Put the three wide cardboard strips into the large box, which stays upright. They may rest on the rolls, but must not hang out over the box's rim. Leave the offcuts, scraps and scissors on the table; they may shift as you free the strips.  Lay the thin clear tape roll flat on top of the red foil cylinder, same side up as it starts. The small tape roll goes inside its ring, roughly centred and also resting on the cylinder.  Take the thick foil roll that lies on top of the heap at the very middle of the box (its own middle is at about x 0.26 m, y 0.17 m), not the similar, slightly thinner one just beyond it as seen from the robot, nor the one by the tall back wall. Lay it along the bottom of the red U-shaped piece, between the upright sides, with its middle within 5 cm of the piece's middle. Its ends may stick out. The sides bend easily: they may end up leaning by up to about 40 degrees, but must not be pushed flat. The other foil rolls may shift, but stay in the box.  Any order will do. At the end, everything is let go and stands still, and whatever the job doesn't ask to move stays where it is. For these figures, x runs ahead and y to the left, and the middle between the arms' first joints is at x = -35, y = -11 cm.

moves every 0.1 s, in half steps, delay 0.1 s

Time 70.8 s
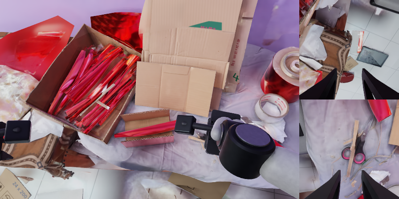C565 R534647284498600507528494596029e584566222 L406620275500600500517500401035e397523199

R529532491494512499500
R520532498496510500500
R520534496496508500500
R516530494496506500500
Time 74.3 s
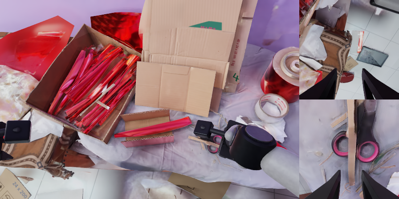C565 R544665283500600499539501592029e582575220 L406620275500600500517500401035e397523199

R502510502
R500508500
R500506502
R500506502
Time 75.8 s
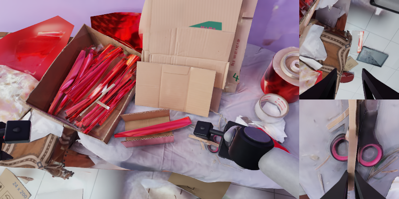C565 R544667283500600499539501592009e581576220 L406620275500600500517500401035e397523199

R502500498500500500492
R500500500
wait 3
R498486500
R496472500
R492448503
R499432508502498500492
R489412511508486501492
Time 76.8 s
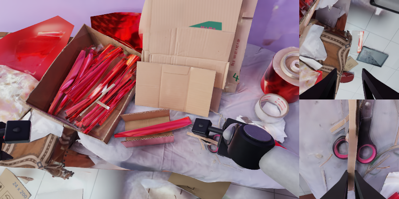C565 R542659285499600502538498592009e583572220 L406620275500600500517500401035e397523199

R479404510514476503492
R458408518516470502492
R441416530518470502492
R430446529516472502492
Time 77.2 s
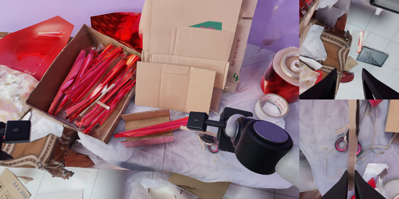C565 R536642288497599513522488597009e585564221 L406620275500600500517500401035e397523199

R427466531514476503492
R426480525512478501492
R453488517506486501492
R458492520508486501492
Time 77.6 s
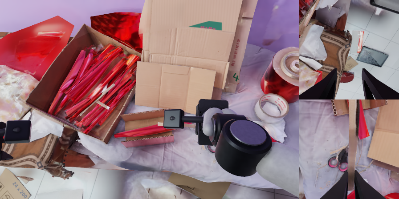C565 R520637293492598520507480598009e581564225 L406620275500600500517500401035e397523199

R446494527512484501492
R437496530512480501492
R448494519508484501492
R456494520510486499492
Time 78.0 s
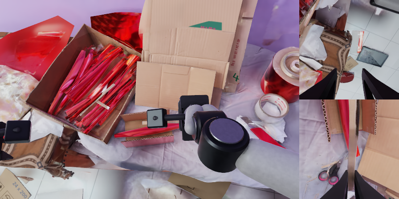C565 R510637297488596525496474597009e576566228 L406620275500600500517500401035e397523199

R444496527512482501492
R435498530512480501492
R449494517508486501492
R451496517508486501492
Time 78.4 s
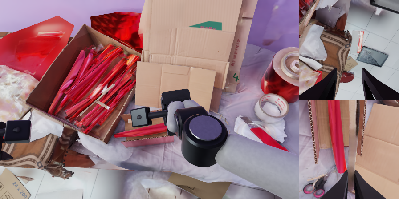C565 R500637302484594531486467593009e571567232 L406620275500600500517500401035e397523199

R442496528512482501492
R435500530514480501492
R445496513508486501492
R451498515508486501492
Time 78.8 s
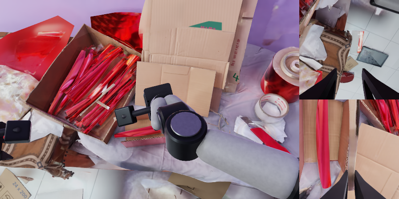C565 R489636307479591537477459588009e564569235 L406620275500600500517500401035e397523199

R444502523510482501492
R434502526512480501492
R449496515508486501492
R447498517508486503492
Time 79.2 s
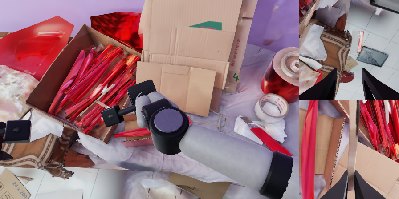C565 R479636311475588540467453582009e557571237 L406620275500600500517500401035e397523199

R445506529512484501492
R439512532512482501492
R450498519508486503492
R452502525508486503492
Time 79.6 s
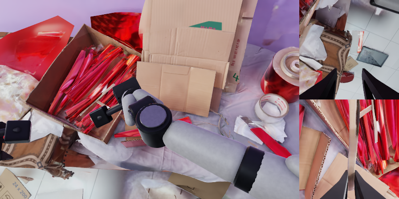C565 R469639316470585543458447574009e548572239 L406620275500600500517500401035e397523199

R449516537510482501492
R451524537510484501492
R454508519508488503492
R462508518504492504492
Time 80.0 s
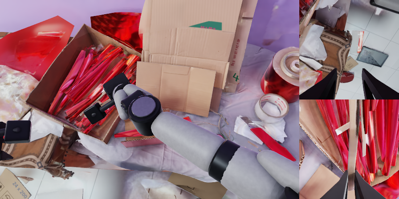C565 R461642323464582546451442565009e538573240 L406620275500600500517500401035e397523199

R472514523504492502492
R478516520504494500492
R473510513502494502492
R475504510
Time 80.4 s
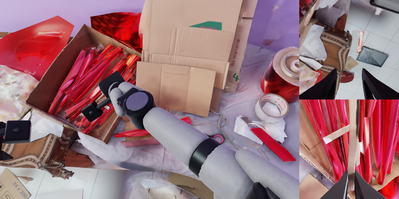C565 R457646327462580546449440562009e529573241 L406620275500600500517500401035e397523199

R481502508502496500492
R484504506
R489502507
R488502505502498502492
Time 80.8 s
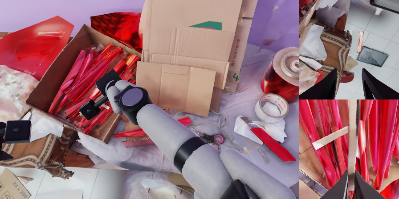C565 R455647329462580547448440560009e523571241 L406620275500600500517500401035e397523199

R486502503
R490504503
R492504501
R492504499
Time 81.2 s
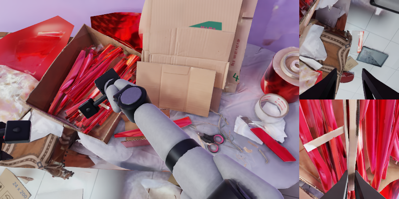C565 R453647331460578548448438559009e520572241 L406620275500600500517500401035e397523199

R496502498498498500514
R498500496498498500514
R500498498500500498511
R500496502
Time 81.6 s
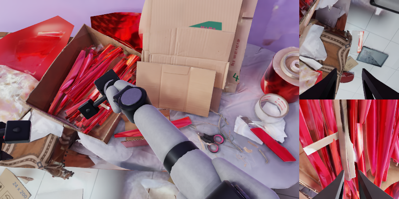C565 R452648330459578547448438559020e519573241 L406620275500600500517500401035e397523199

R503494506e504506500
R502496504e506506499
hold
R502504498
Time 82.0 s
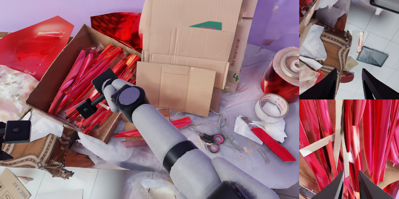C565 R452646331459578548448437558020e519573241 L406620275500600500517500401035e397523199

hold
hold
hold
R505490493
R509478487
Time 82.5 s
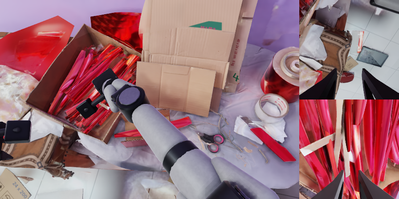C565 R451648328459579546448439559020e522572241 L406620275500600500517500401035e397523199

R527452493502500500539
R540436496504502500539
R550428481502500498525
R556420473500502498506
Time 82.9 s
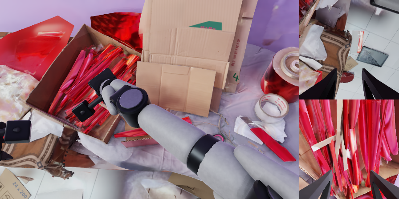C565 R455636324458578546448438559058e536569241 L406620275500600500517500401035e397523199

R559408470
R559406468
R541444484
R522482502
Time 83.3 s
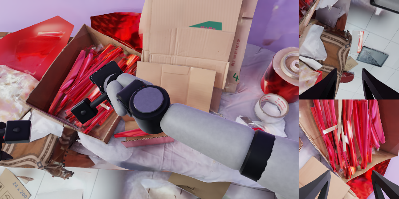C565 R464619318459578547448437558058e552563241 L406620275500600500517500401035e397523199

R510506503
hold
hold
hold
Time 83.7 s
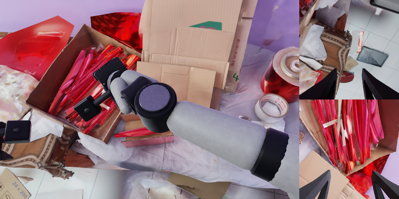C565 R465619318459578547448438558058e554562241 L406620275500600500517500401035e397523199

hold
hold
hold
hold
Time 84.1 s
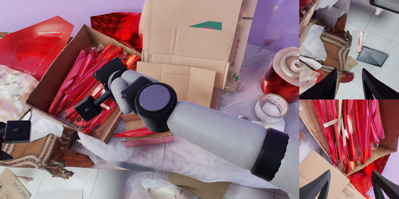C565 R465619318460578547448438559058e554562241 L406620275500600500517500401035e397523199

hold
hold
hold
hold
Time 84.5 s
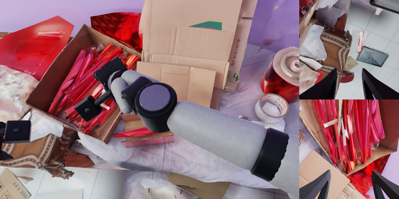C565 R465619318460578547448438559058e554562241 L406620275500600500517500401035e397523199

hold
hold
hold
hold
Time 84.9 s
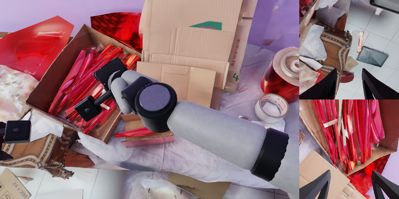C565 R465619318460578547448438559058e554562241 L406620275500600500517500401035e397523199

done
